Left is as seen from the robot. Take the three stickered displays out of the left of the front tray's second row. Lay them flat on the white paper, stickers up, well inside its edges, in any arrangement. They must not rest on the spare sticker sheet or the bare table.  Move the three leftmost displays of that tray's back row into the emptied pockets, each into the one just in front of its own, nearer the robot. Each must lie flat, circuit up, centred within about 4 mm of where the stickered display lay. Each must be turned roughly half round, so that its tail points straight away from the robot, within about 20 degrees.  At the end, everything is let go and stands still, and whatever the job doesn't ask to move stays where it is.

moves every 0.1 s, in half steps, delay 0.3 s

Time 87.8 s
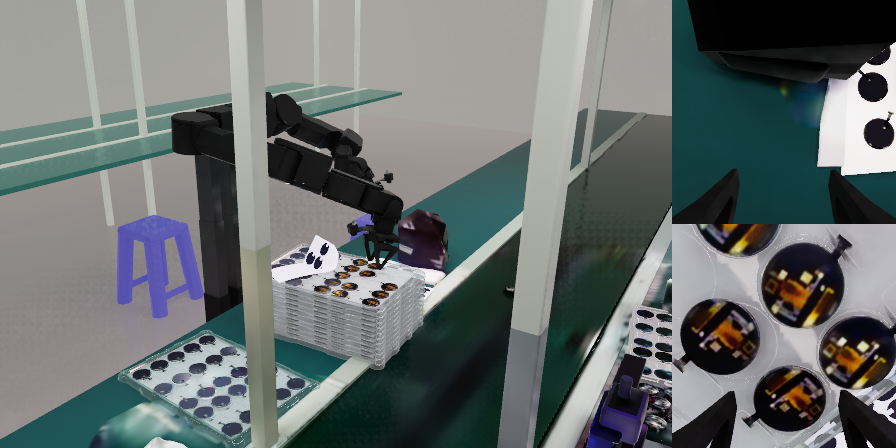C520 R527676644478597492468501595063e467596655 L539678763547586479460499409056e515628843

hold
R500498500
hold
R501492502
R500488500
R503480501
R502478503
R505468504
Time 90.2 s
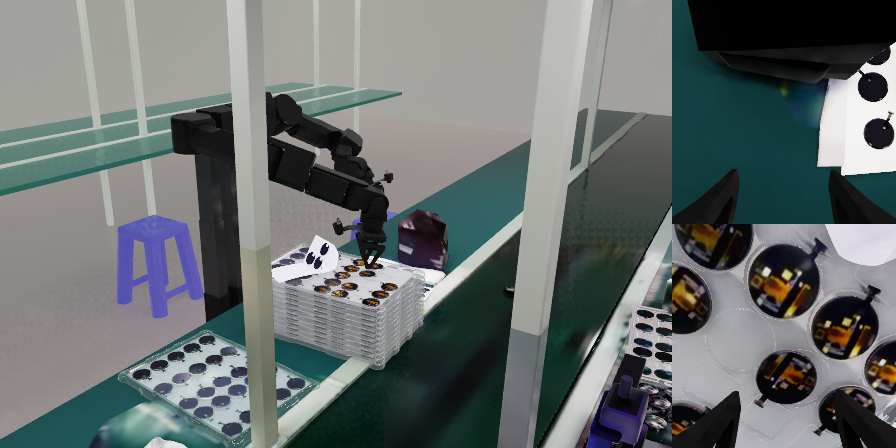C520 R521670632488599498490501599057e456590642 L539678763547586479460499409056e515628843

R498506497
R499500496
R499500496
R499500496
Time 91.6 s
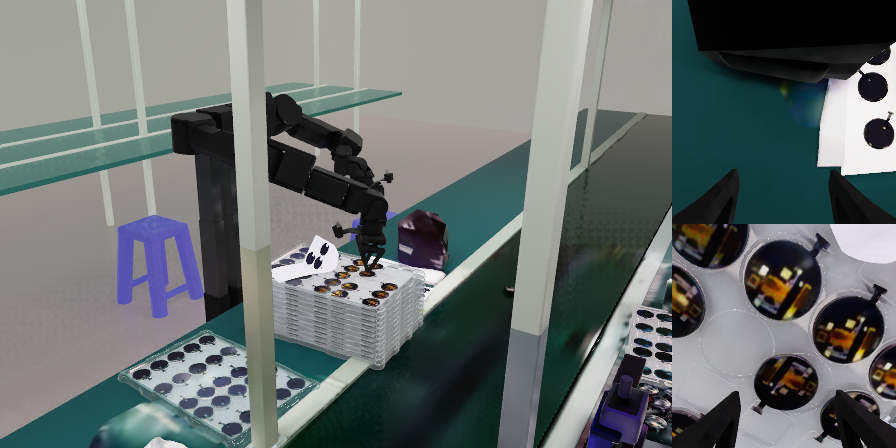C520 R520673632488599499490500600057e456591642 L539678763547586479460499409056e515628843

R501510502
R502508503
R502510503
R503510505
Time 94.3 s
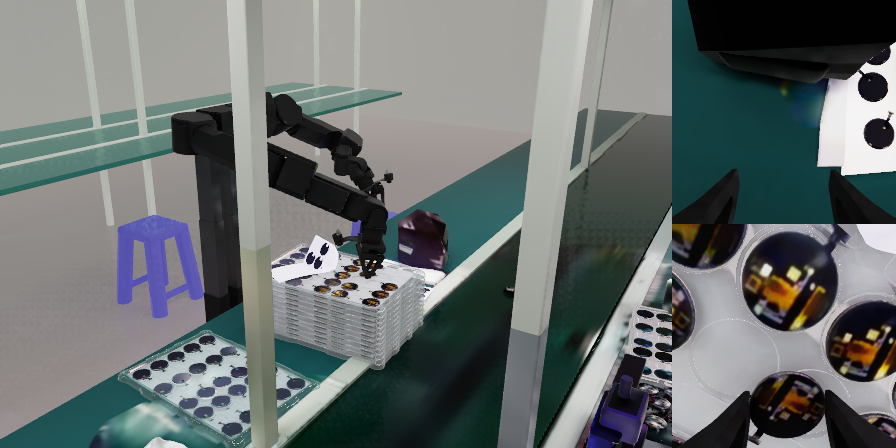C520 R520678631488599498490501600044e457595643 L539678763547586479460499409056e515628843

R499502503502500499504
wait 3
R502494499
R502486499
R502480503
R500476507
R498482516
R500484517
R502486506
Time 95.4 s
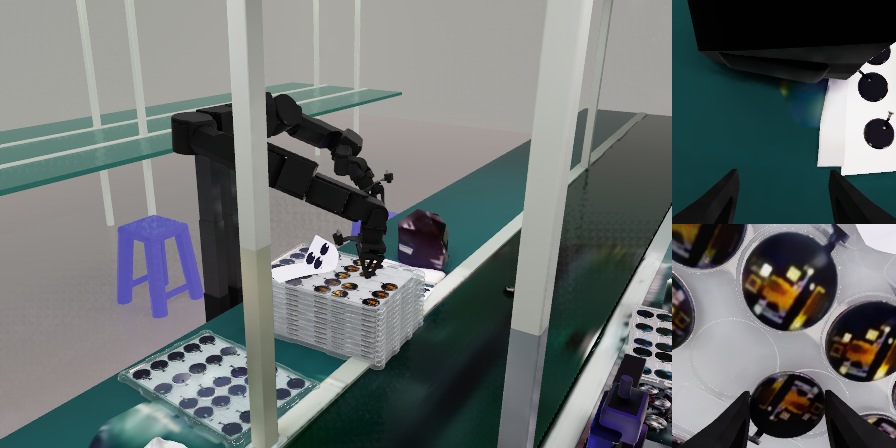C520 R521677632487599498491501600044e457594643 L539678763547586479460499409056e515628843

R502486499
R502484496
R501484494
R501484494
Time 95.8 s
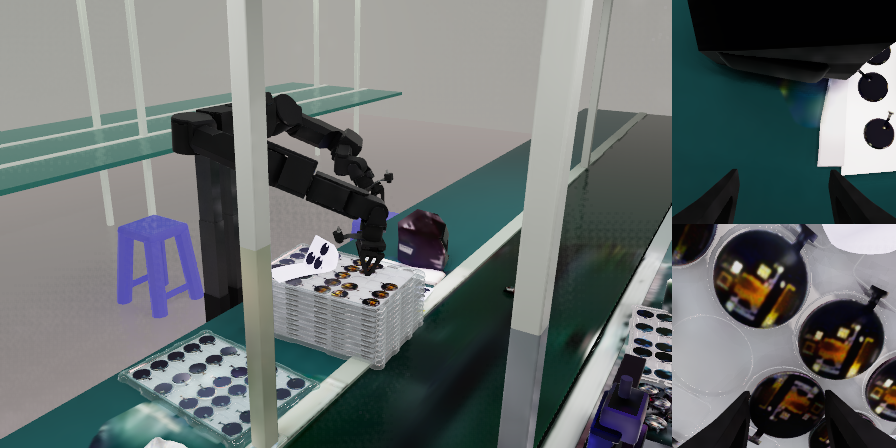C520 R520677635487599498489500599044e457593643 L539678763547586479460499409056e515628843

R502490496
R498496497
R498498497
R498498497
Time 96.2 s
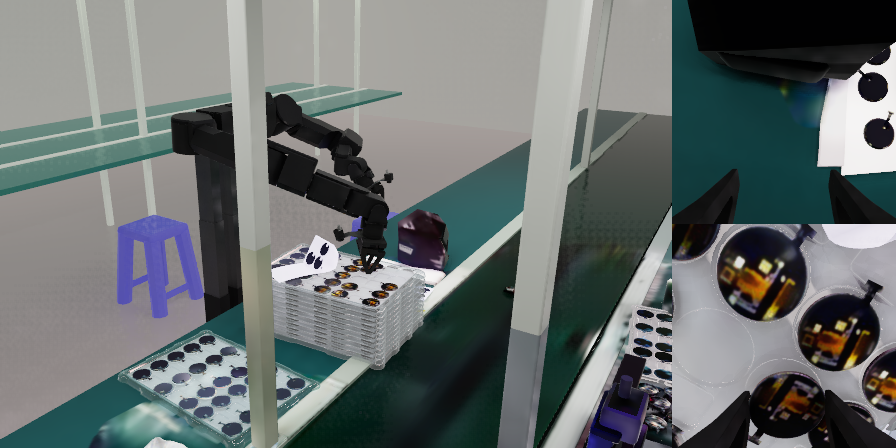C520 R521676635488599498489500599044e457593643 L539678763547586479460499409056e515628843

R498498497
hold
hold
hold
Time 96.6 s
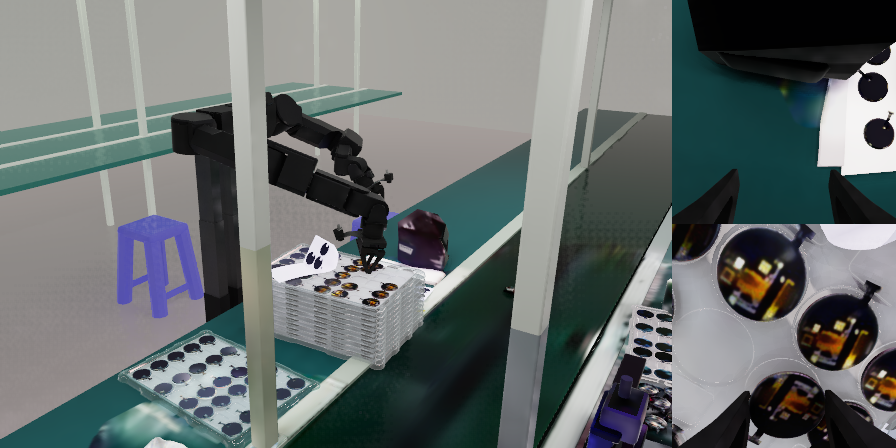C520 R521676635487599498489500599044e457593643 L539678763547586479460499409056e515628843

hold
R501500497
R502502496
R501506494
R501512497
R499512496
R501510494
R501510494
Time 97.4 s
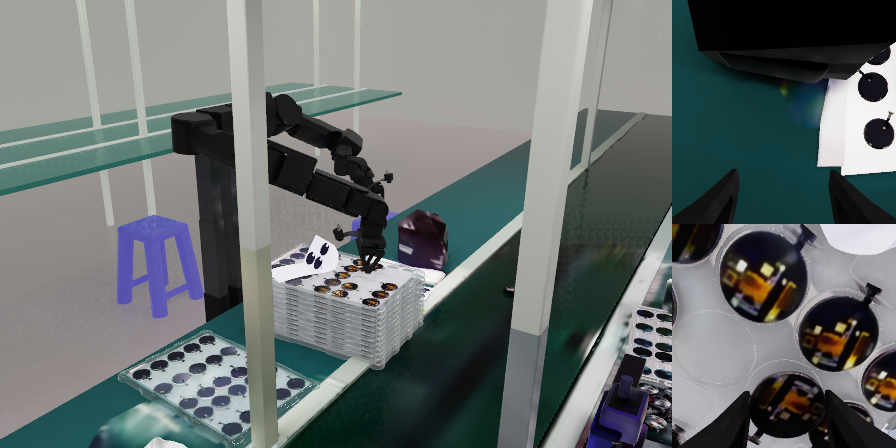C520 R521675634488599499489500599044e457592643 L539678763547586479460499409056e515628843

R499510496
R499512498
R499510498
R499510498
R499508498
R501504497
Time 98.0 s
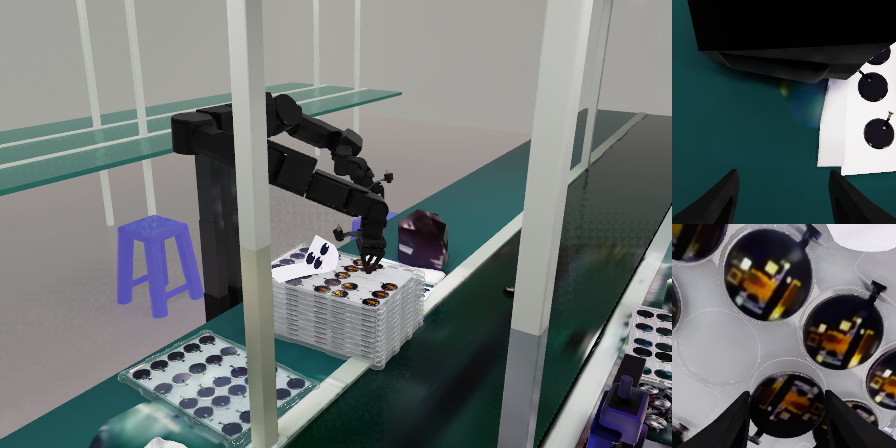C520 R521676634488599499490500599044e457593643 L539678763547586479460499409056e515628843

hold
hold
hold
hold
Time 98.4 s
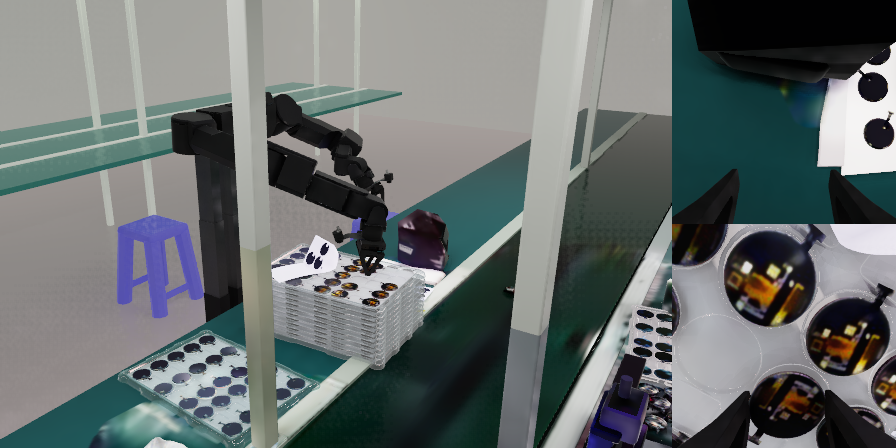C520 R521677633488599499490500600044e457593643 L539678763547586479460499409056e515628843

R499500503
R499502503
R502504506
R500506507
R502504506
R502502506
R503500505
R502500506
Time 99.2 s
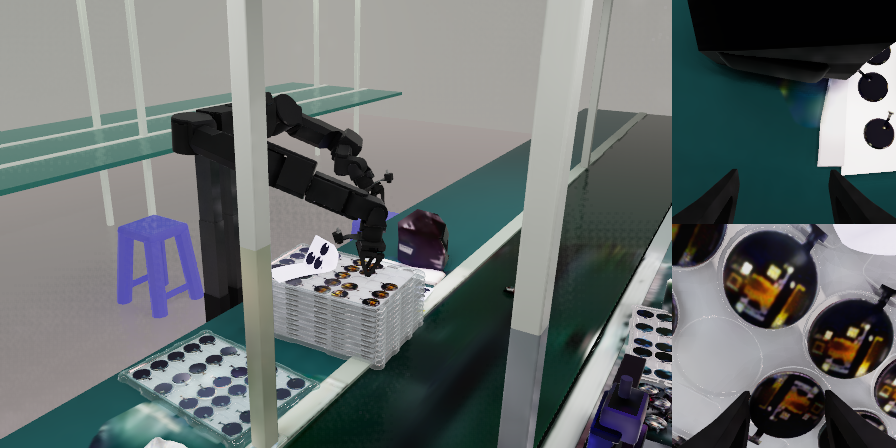C520 R520677633488599499490500600044e457594643 L539678763547586479460499409056e515628843

R502500503
R502500506
R501500504
R502500506
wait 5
R500500500500500500514
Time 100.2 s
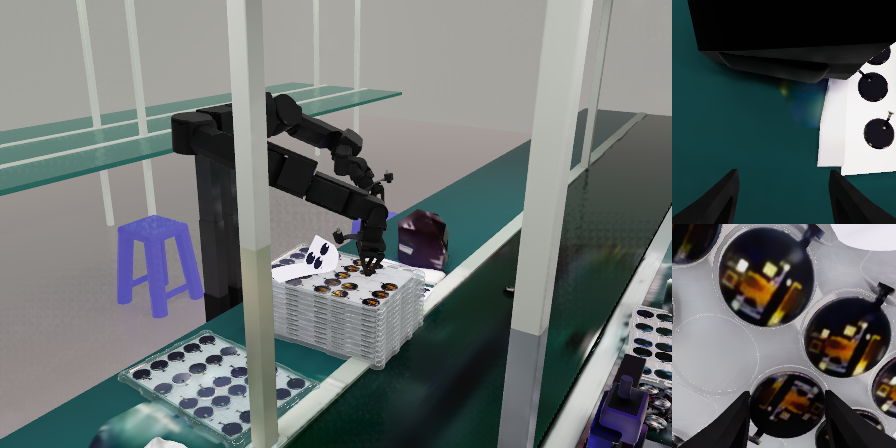C520 R521677634488599499490500600044e457594643 L539678763547586479460499409056e515628843

R500500500500500500513
R500500500500500500509
hold
hold
hold
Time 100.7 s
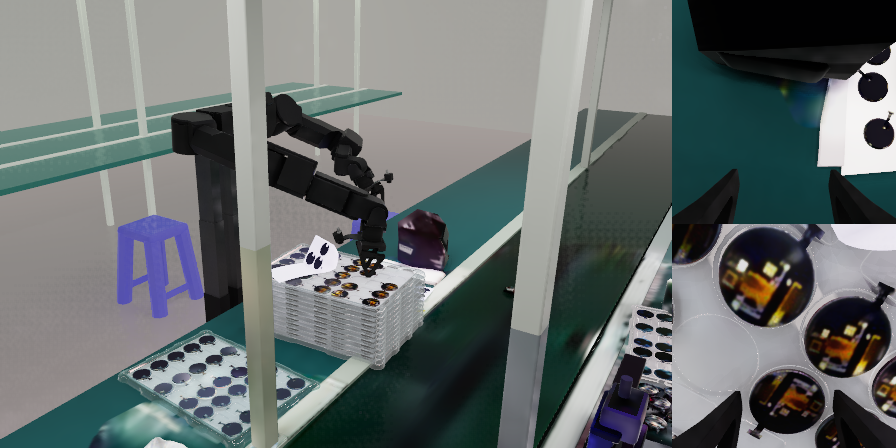C520 R521677634488599499490500600055e457594643 L539678763547586479460499409056e515628843

R500500500
R500498500
R500494500
R500488500
R500482500
R499478498
R500468493
R500462493
R501464494499514496494
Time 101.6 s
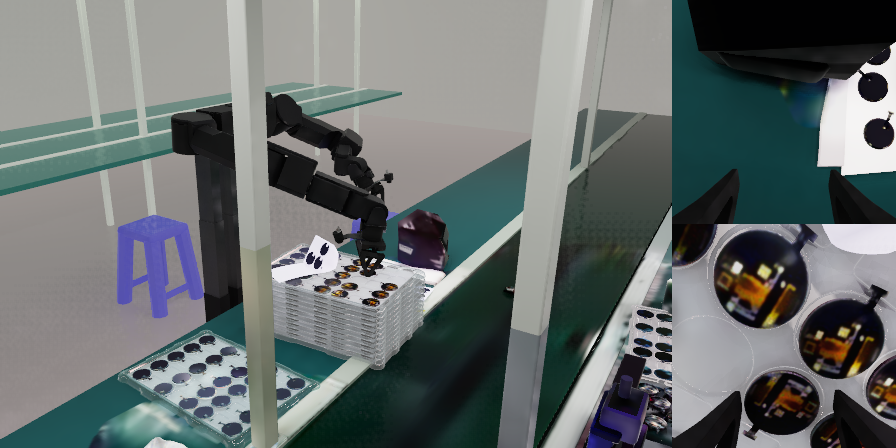C520 R521676635487599499489500599055e457592643 L539678763547586479460499409056e515628843

R499468496500526493494
R494476494500528493500
R493480493500530493500
R495484496500530493500
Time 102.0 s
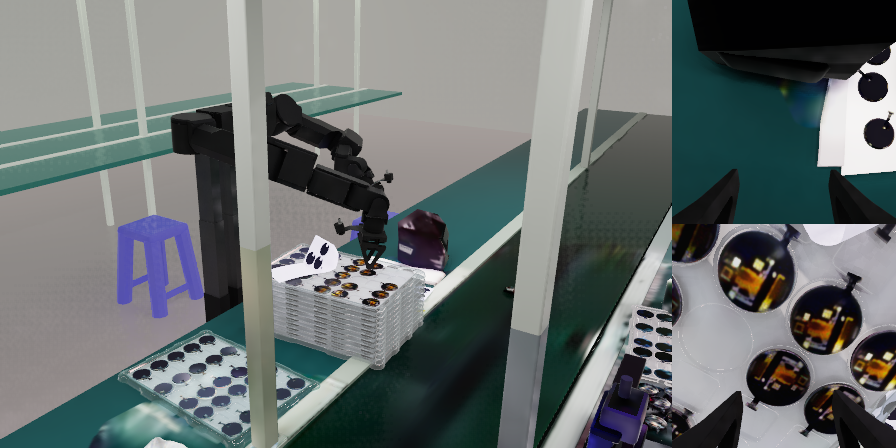C520 R522671636488599498498502600050e456589643 L539678763547586479460499409056e515628843

R496486498502528492500
R495490496502548492500
R494492492500570490500
R497492495500584490500
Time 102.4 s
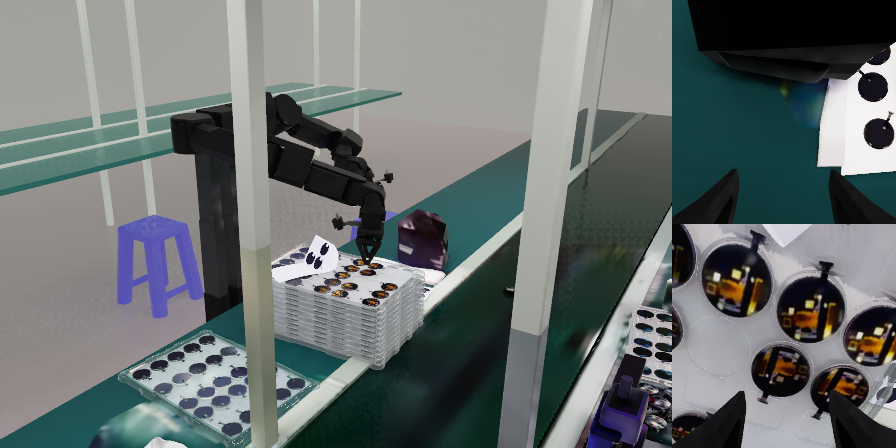C520 R521669636494600498527503596050e454587641 L539678763547586479460499409056e515628843

R496496501503596491500
R499500503506596491500
R500506507508596490500
R509502506509600489500
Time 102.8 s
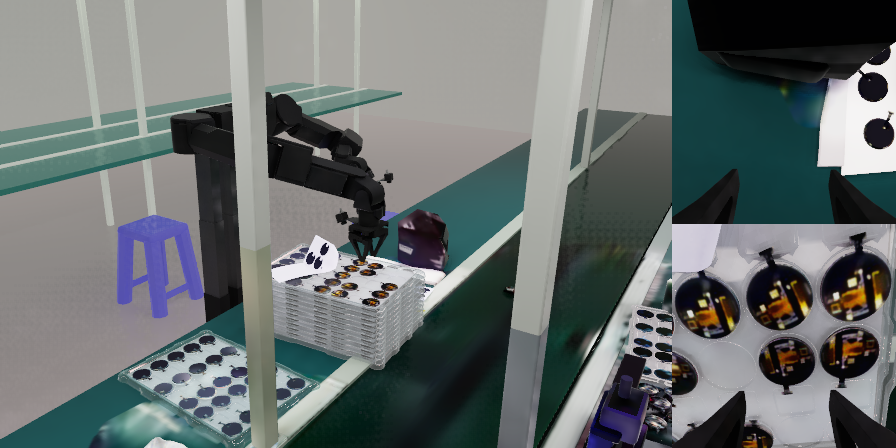C520 R521667633500600497576502565050e453590640 L539678763547586479460499409056e515628843

R509500510515600487500
R509504510522604485500
R500492476512616492500
R491492480523638492500e427554453
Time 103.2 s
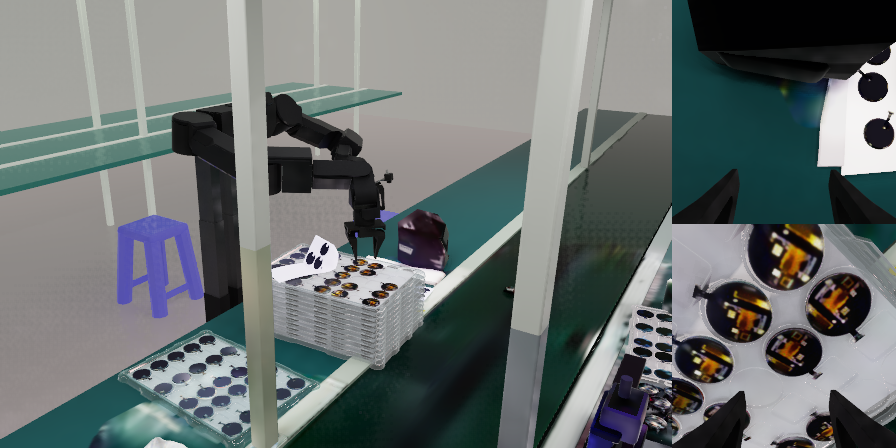C520 R521668638507600501600493503050e452601638 L539678763547586479460499409056e515628843

R467500469528654503500e413548446
R436506444526644516500e409536443
R441516470521600510500e424532459
R494512485512546497500
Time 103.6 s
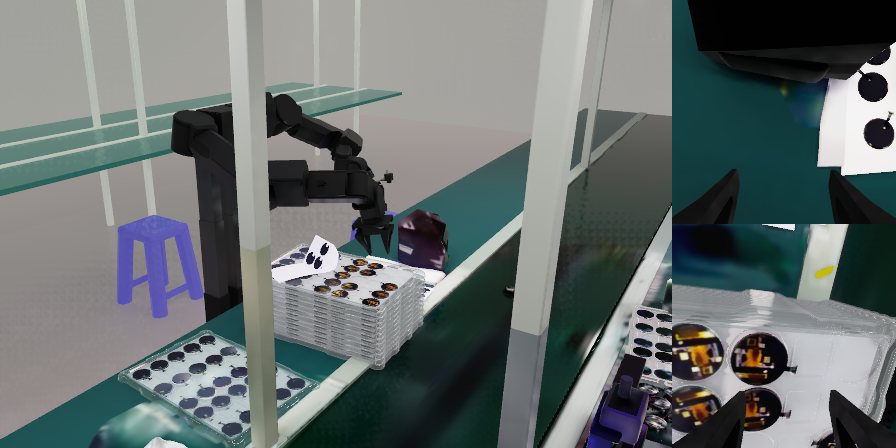C520 R527665637519598500565487425050e444611634 L539678763547586479460499409056e515628843

R529500468503520493500
R536496449502522496500
R532498430502528496500
R533498424503532493500
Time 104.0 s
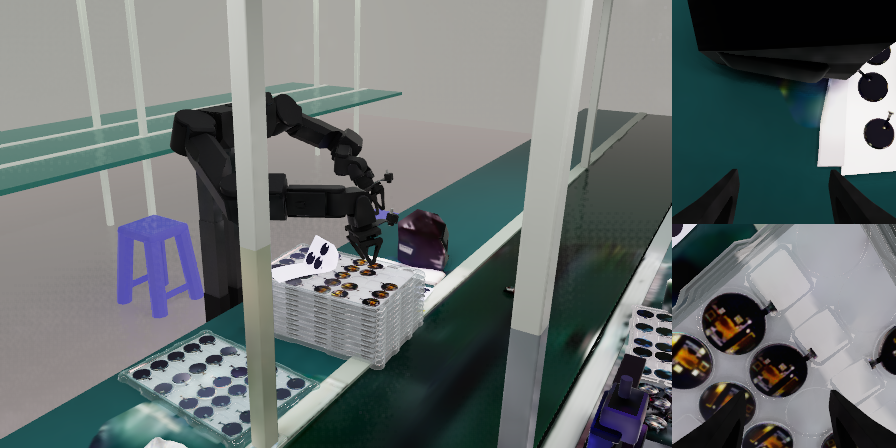C520 R525669631519598502534495406050e438614630 L539678763547586479460499409056e515628843

R525500437502526496500e533472516
R521502445504526495500e530476516
R517502450502526496500
R513508458503524498500
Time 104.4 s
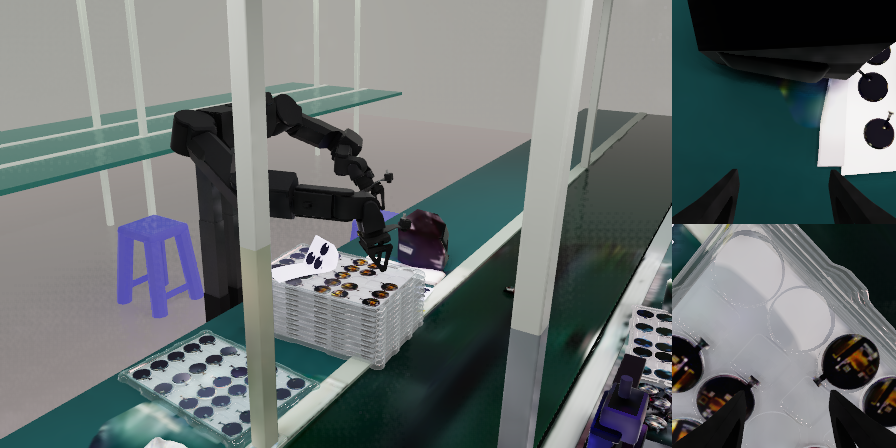C520 R531669622524597501519496402050e443612633 L539678763547586479460499409056e515628843

R507504474503516498500
R506502477503518498500
R508504476504522495500
R508504480506520494500
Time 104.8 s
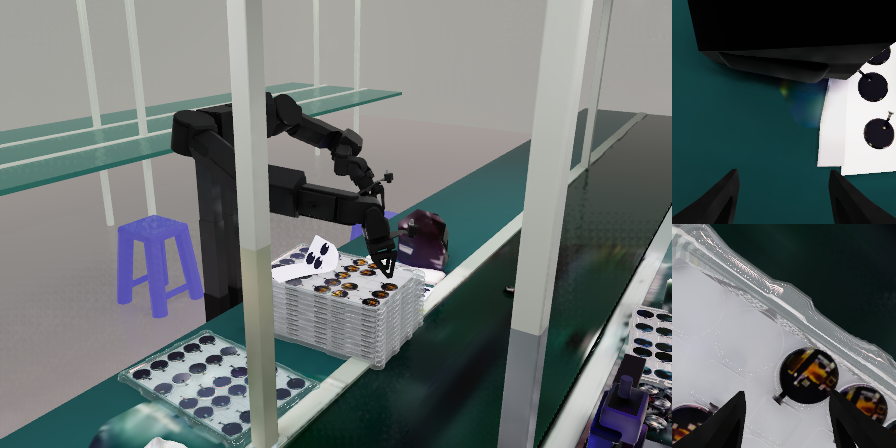C520 R534670616526597499507497400050e448609636 L539678763547586479460499409056e515628843

R503508491505510497500
R498512494503506498500
R498510494
R498514497
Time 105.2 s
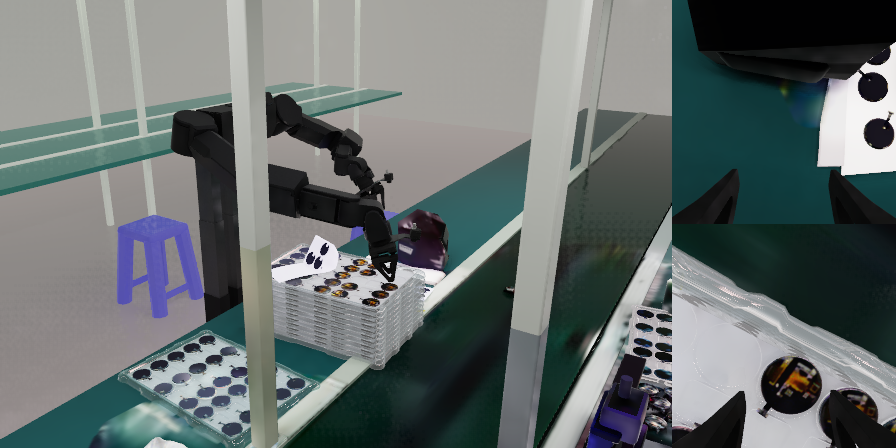C520 R536671613528596497496498400050e449610637 L539678763547586479460499409056e515628843

R497518495
R497516495
R495510496
R495506496
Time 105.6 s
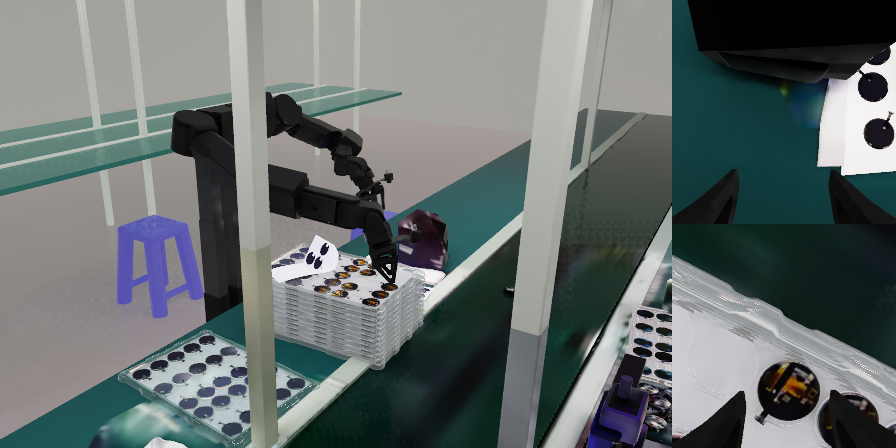C520 R536673612530595498495499400050e449610637 L539678763547586479460499409056e515628843

R497506495
R496506493
R496504493
R497504495
R496504498
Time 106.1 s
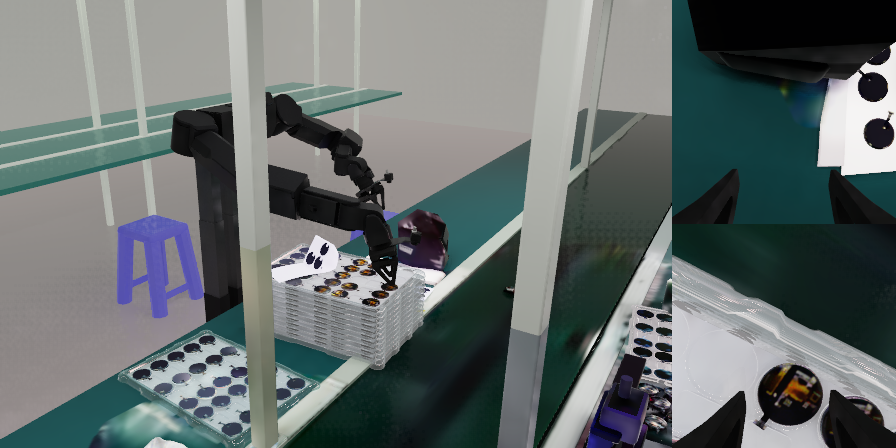C520 R536673612529596498495499400050e450610638 L539678763547586479460499409056e515628843

R497504499
R499500498
R501498497
R501496497
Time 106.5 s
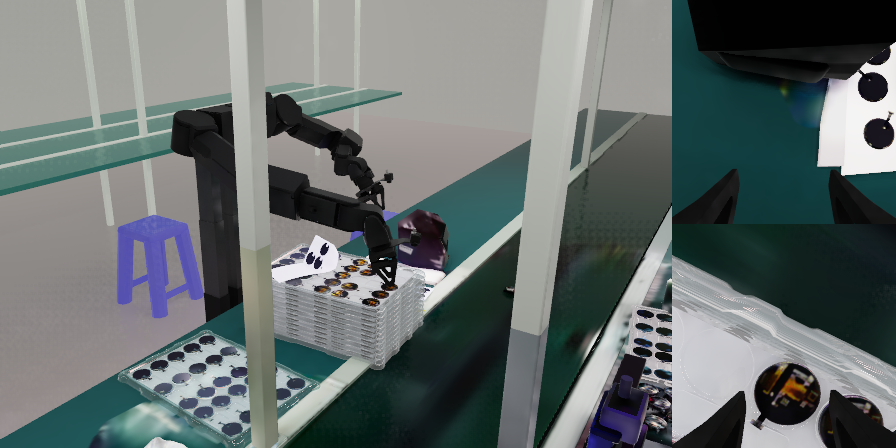C520 R536674612529596498494499400050e450611638 L539678763547586479460499409056e515628843

R502496499
R503496501
hold
hold
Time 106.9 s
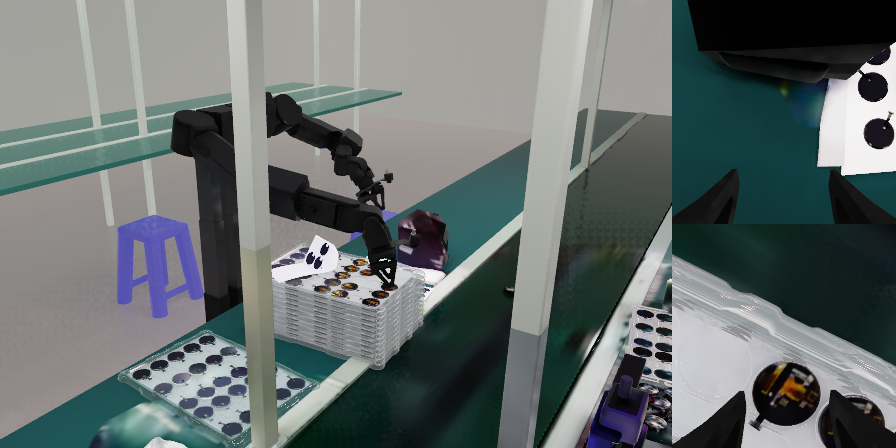C520 R535674612529596498494499400050e450611638 L539678763547586479460499409056e515628843

R500504500
R501510502
R501512502
R501510502
R501510502
R499512503
R498512501
R499512503
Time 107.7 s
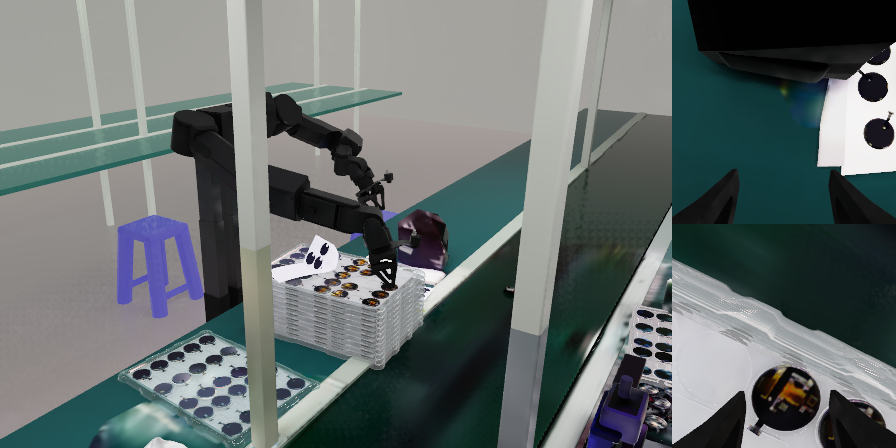C520 R536675612530595498494500400050e450611638 L539678763547586479460499409056e515628843

R499512503
R498510504
R498508504
R498508504
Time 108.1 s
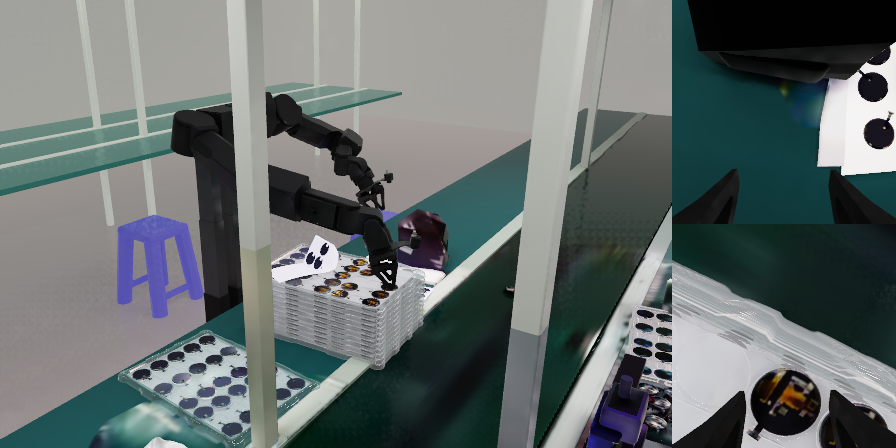C520 R536676612530595498494500400050e451611639 L539678763547586479460499409056e515628843

R498506501
R498504501
R498504501
hold
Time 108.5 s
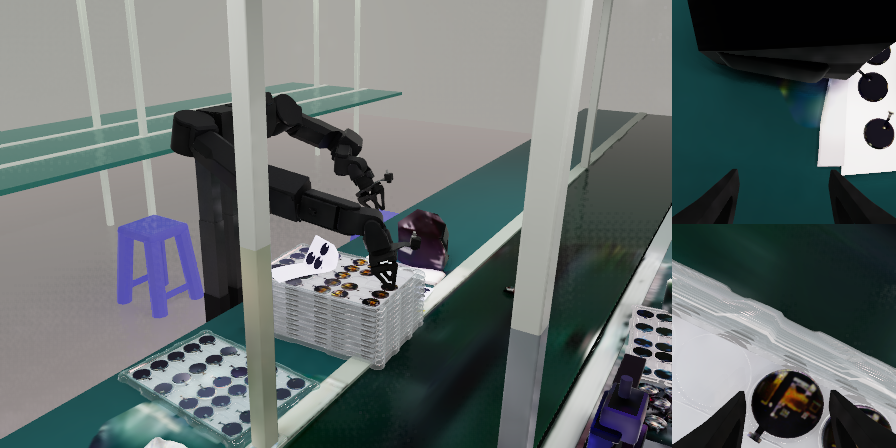C520 R536676612530595499494500400050e451611639 L539678763547586479460499409056e515628843

hold
hold
hold
hold
R500500500
